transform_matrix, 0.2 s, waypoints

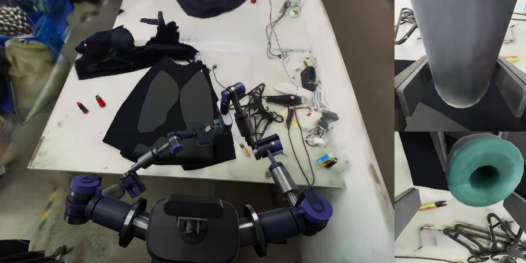R 533 -134 212, 3 -8 -100, 95 32 0, 77. L 532 -102 153, 38 -82 -42, -91 -42 1, 53. Camera -99 -10 1327, 47 2 -88, 7 -100 1
right matrix: -0.318 0.948 0.029 0.533 0.944 0.319 -0.079 -0.134 -0.084 0.002 -0.996 0.212; gripper: 0.077
left matrix: 0.184 -0.907 0.379 0.532 -0.379 -0.421 -0.824 -0.102 0.907 0.008 -0.421 0.153; gripper: 0.053

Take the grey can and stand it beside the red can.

right matrix: -0.307 0.951 0.028 0.539 0.948 0.308 -0.080 -0.182 -0.085 0.002 -0.996 0.211; gripper: 0.072
left matrix: 0.207 -0.876 0.436 0.546 -0.372 -0.483 -0.793 -0.057 0.905 0.001 -0.426 0.153; gripper: 0.012
